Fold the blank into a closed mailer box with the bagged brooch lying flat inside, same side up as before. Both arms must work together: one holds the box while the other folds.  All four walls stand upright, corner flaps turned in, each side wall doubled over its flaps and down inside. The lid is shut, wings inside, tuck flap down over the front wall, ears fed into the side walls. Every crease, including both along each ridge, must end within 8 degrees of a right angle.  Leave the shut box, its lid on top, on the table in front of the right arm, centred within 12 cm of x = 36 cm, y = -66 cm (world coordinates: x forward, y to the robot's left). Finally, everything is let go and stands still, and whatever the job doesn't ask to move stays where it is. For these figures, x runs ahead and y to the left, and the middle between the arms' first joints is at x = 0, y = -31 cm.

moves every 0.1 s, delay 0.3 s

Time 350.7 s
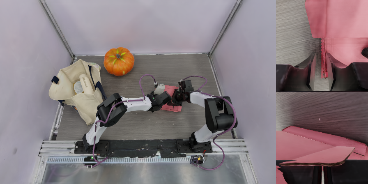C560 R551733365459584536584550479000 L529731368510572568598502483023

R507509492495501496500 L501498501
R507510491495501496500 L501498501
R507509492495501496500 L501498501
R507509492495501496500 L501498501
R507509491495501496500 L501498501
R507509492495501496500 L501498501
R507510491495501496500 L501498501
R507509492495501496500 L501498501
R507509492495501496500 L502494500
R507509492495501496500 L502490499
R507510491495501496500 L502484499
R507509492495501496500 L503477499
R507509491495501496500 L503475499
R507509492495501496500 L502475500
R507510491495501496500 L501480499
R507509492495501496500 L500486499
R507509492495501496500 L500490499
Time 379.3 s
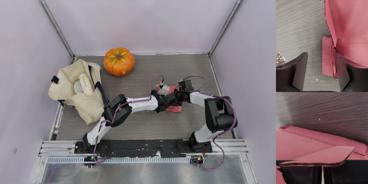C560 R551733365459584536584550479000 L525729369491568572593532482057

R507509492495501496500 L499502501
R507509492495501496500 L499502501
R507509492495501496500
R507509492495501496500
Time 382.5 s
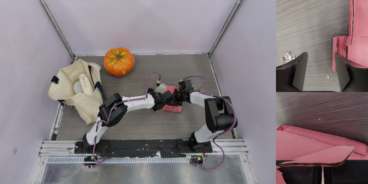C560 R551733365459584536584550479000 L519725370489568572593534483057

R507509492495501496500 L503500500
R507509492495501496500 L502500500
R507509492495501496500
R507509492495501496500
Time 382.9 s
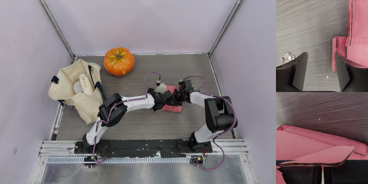C560 R551733365459584536584550479000 L520724370489568572593533483057

R507509492495501496500
R507510492495501496500 L504498499
R507509492495501496500 L506497498500499500500
R507509492495501496500 L511496496498499492500
R507509492495501496500 L513500493496499486500
R507509492495501496500 L509508491494499482500
R507509492495501496500 L506508492494500479500
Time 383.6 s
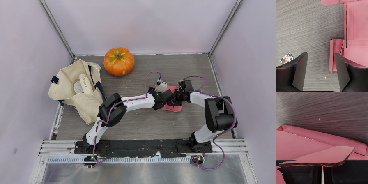C560 R551733365459584536584550479000 L523721372492567574594529484057

R507509492495501496500 L504509495495500477500
R507509492495501496500 L504509499495499475500
R507509492495501496500 L504510500495499473500
R507510492495501496500 L505511499495500472500
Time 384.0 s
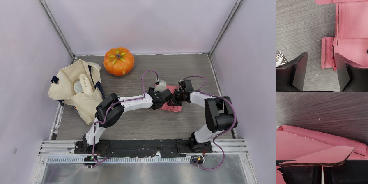C560 R551733365459584536584550479000 L525722369502571571597514483057

R507509492495501496500 L505510498495501471500
R507509492495501496500 L507508499495501470500
R507509492495501496500 L510508499497501476500
R507510492495501496500 L512509499498501484500
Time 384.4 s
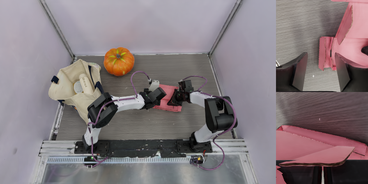C560 R551733365459584536584550479000 L523725369519572567598488485057

R507509492495501496500 L512510498499502490500
R507509492495501496500 L509513497499502495500
R507509492495501496500 L503517495
R507509492495501496500 L499521494
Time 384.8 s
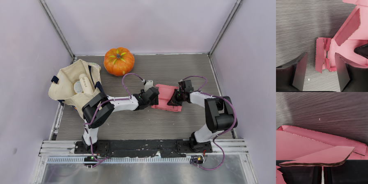C560 R551733365459584536584550479000 L525725370531568566594470486057

R507509492495501496500 L498524493497501502500
R507509492495501496500 L497526492497501502500
R507509492495501496500 L496527492496501503500
R507509492495501496500 L496528492496501503500
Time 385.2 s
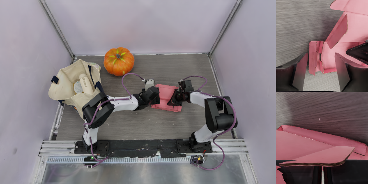C560 R551733365459584536584550479000 L528723371535565567593466485057

R507509492495501496500 L495528492496501504500
R507510491495501496500 L495528492496501504500
R507509492495501496500 L495528492496501504500
R507509492495501496500 L495528491496501504500
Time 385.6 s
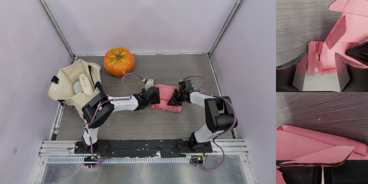C560 R551733365459584536584550479000 L528723371536565567592465485057

R507509492495501496500 L495526492496501504500
R507509492495501496500 L497518493497501503500
R507509492495501496500 L500506497
R507509492495501496500 L502497500
R507510492495501496500 L501497501
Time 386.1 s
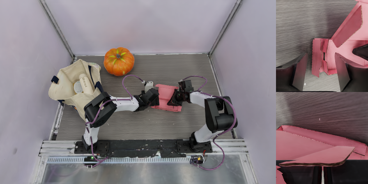C560 R551733365459584536584550479000 L526730369533569565594468486057

R507509492495501496500 L500497501
R507509492495501496500 L501497500
R507509492495501496500 L501498500
R507509492495501496500 L501497500
R507509492495501496500 L500498501
R507509492495501496500 L500498501
R507509492495501496500 L500498501
R507510491495501496500 L500498501
R507509492495501496500 L500498500
R507509492495501496500 L500498500
R507509492495501496500 L500498500
R507509492495501496500 L500498501
R507509492495501496500 L500498501
R507509492495501496500 L500498500
R507509492495501496500 L501498500
R507509492495501496500 L504499500501501499500
R507509492495501496500 L507499500501503499500
R507509492495501496500 L508499500
R507509492495501496500 L509500499
R507509492495501496500 L509500499
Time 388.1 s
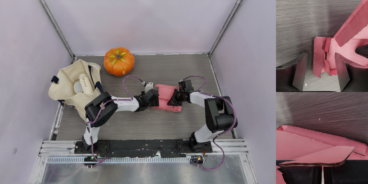C560 R551733365459584536584550479000 L526730369534568565593468485057

R507510491495501496500 L510499499
R507509492495501496500 L511498499
R507509492495501496500 L512497500
R507509492495501496500 L513497500
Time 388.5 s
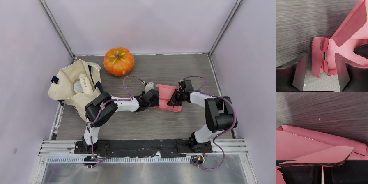C560 R551733365459584536584550479000 L527730369535568565593467485057

R507509492495501496500 L512499499
R507509492495501496500 L513501498499501504500
R507509492495501496500 L515501498500500506500
R507510492495501496500 L517502498501501508500
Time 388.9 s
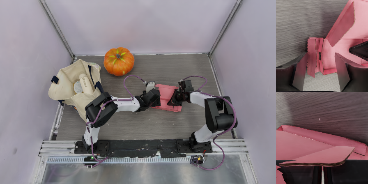C560 R551733365459584536584550479000 L529728369536567565593466484057

R507509492495501496500 L514505497501500511500
R507509492495501496500 L506509497500499512500
R507509492495501496500 L502511499501498515500
R507509492495501496500 L500512499501499516500
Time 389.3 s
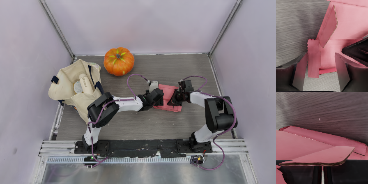C560 R551733365459584536584550479000 L535725368536567565593468482057

R507510492495501496500 L501512499501499515500
R507509492495501496500 L501511498501500512500
R507509492495501496500 L500510498500500509500
R507509492495501496500 L500509498500501506500
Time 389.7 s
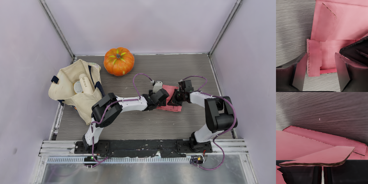C560 R551733365459584536584550479000 L536726368529569566596477483057

R507509492495501496500 L500509498499501505500
R507509492495501496500 L500509498499501505500
R507509492495501496500 L500509498499501505500
R507509492495501496500 L500508498500501504500
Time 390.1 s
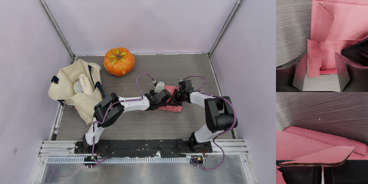C560 R551733365459584536584550479000 L536726368525570567597482483057

R507509492495501496500 L500507498
R507509492495501496500 L500504498
R507509492495501496500 L500502499
R507509492495501496500
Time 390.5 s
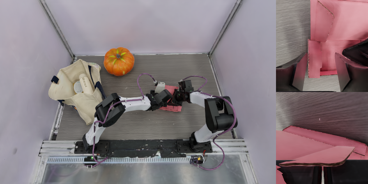C560 R551733365459584536584550479000 L536728368522571567597486482057

R507509492495501496500
R507509492495501496500 L498498499499499500500
R507509492495501496500 L496496499
R507509492495501496500 L497490499
R507509492495501496500 L497484500
R507509492495501496500 L500480501500498500500
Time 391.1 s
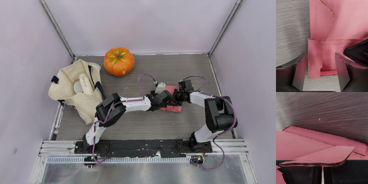C560 R551733365459584536584550479000 L536729368522571567597487482057

R507509492495501496500 L503476501
R507509492495501496500 L503478501
R507509492495501496500 L500484501
R507509492495501496500 L499487502
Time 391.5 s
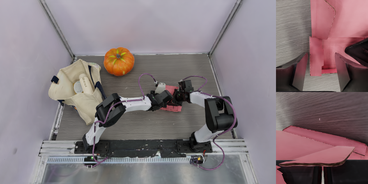C560 R551733365459584536584550479000 L536728367521572566598488482057

R507510492495501496500 L499487503502498498500
R507509492495501496500 L499487504502498498500
R507509492495501496500 L499488504
R507509492495501496500 L500488504
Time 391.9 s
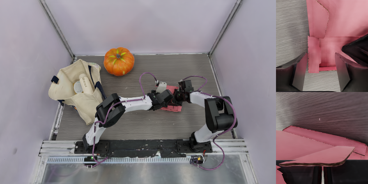C560 R551733365459584536584550479000 L536726367520573565598489482057

R507509492495501496500 L500489503
R507509492495501496500 L500490503
R507509492495501496500 L500493502
R507509492495501496500 L500497501
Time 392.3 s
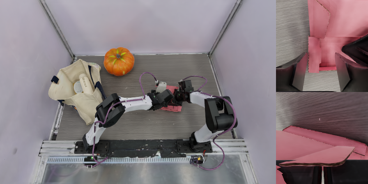C560 R551733365459584536584550479000 L536725367520572566598489483057

R507509492495501496500
R507509492495501496500 L500503500
R507509492495501496500 L500503500
R507509492495501496500 L500503500
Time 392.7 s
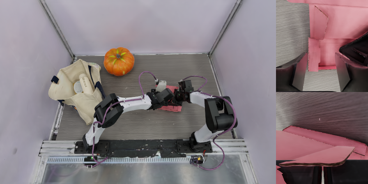C560 R551733365459584536584550479000 L537722367521571567598487484057

R507509492495501496500 L500503500
R507509492495501496500 L500503500
R507509492495501496500 L500503500
R507509492495501496500 L500503499
R507509492495501496500 L500503499
R507509492495501496500 L500503499
R507509492495501496500 L500503500
R507509492495501496500 L500503500
R507509492495501496500 L500502500
R507509492495501496500 L500502500
R507509492495501496500 L497504500500500502470
R507509492495501496500 L494505500500500504470
R507509492495501496500 L494505500500500504477
R507509492495501496500 L497505500500500505500
R507510492495501496500 L500506499500500506500
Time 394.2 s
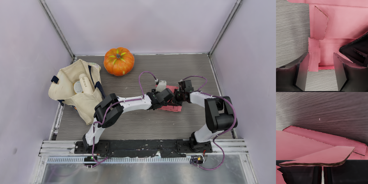C560 R551733365459584536584550479000 L537722367521571567598487484039

R507509492495501496500 L501506499501501506500
R507510492495501496500 L500510500500500506500
R507509492495501496500 L496516497499501506500
R507509492495501496500 L496516497499501506500
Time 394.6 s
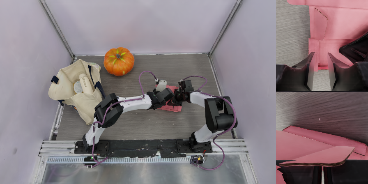C560 R551733365459584536584550479000 L537720368520570568598487484027

R507510492495501496500 L496514498499501505500
R507509492495501496500 L496513498499501505500
R507509492495501496500 L496513498499501505500
R507509492495501496500 L496513498499501505500
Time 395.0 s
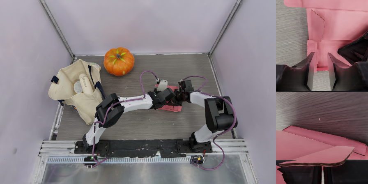C560 R551733365459584536584550479000 L538721368519571568598489484027

R507509492495501496500 L496513498499501505500
R507509492495501496500 L496511498500500505500
R507509492495501496500 L497507498500500503500
R507509492495501496500 L498502499
R507509492495501496500
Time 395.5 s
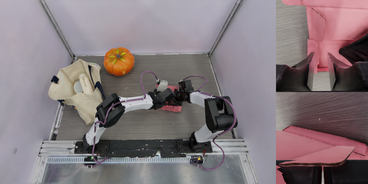C560 R551733365459584536584550479000 L537723368518571568598491483027

R507509492495501496500 L499498500
R507509492495501496500
R507509492495501496500
R507509492495501496500 L500501500
